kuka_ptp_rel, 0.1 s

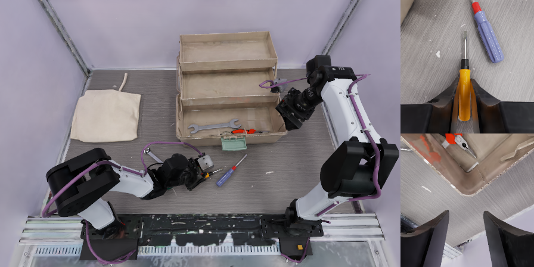R joints -6 94 88 -72 -15 -54, 321 -320 181, 22 24 -95, 77 -64 1, 55. L joints -56 95 24 38 7 5, 182 -7 19, 34 -77 -54, -91 -41 1, 17. Camera -112 -5 864, 49 1 -87, -1 -100 -1

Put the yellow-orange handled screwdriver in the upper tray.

R: GRIP(55.0)
L: PTP_REL {A1 0.64, A2 -3.51, A3 1.65, A4 -6.04, A5 2.21, A6 1.20}
L: GRIP(0.0)
